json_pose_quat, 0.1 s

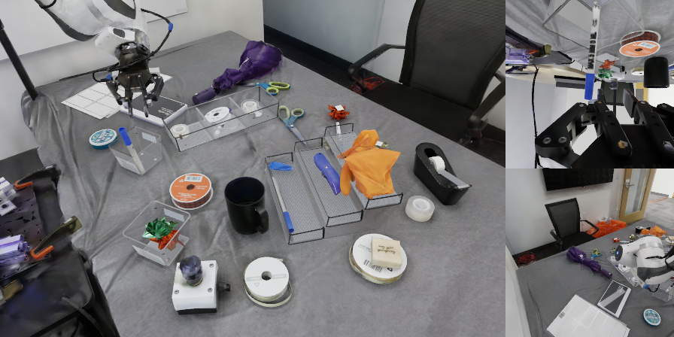R 430 13 165, -35 -81 -47, 93 -37 -6, 32. Camera 273 -745 601, 39 64 -66, 82 -57 -6
{"arm": {"position": [0.430, 0.013, 0.165], "rotation": [0.267, 0.703, 0.494, -0.437], "gripper": 0.032}}

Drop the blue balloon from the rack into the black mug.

{"arm": {"position": [0.457, -0.019, 0.170], "rotation": [0.250, 0.692, 0.557, -0.386]}}
